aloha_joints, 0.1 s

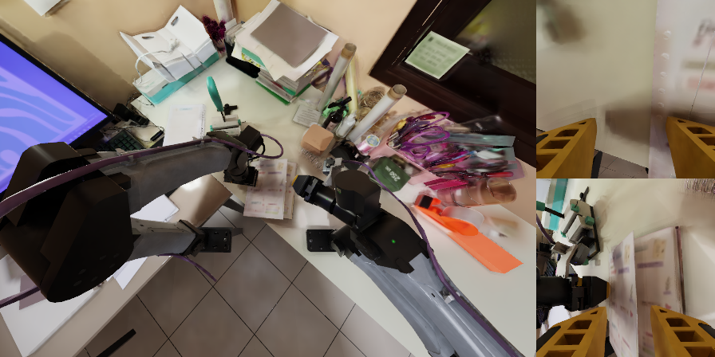R joints 31 25 18 -31 -8 55, 175 -98 117, 59 52 -62, -10 -71 -69, 32. L joints -34 94 49 -46 -1 -24, 211 94 19, 0 2 -100, -16 -99 -2, 55. Camera 51 -2 561, 29 0 -96, 0 -100 0
[-0.586, 1.644, 0.859, -0.801, -0.017, -0.426, 0.59, 0.539, 0.444, 0.314, -0.542, -0.138, 0.967, 0.34]

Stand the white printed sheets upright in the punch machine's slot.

[-0.586, 1.644, 0.859, -0.800, -0.018, -0.426, 0.59, 0.665, 0.479, 0.190, -0.377, -0.048, 1.036, 0.33]
